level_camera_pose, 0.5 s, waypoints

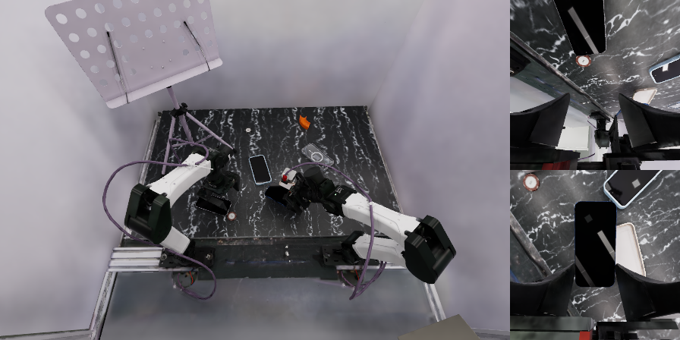R 123 867 381, -60 71 37, 51 -1 86, 71. L -119 846 379, 5 100 -6, 48 3 88, 84. Camera 960, -2 86 51, 100 2 0
R531717345440571537551499586071 L470712345505600494548503588084

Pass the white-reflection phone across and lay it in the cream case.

R538722355432571520529501596055 L451719349505600496538501592085
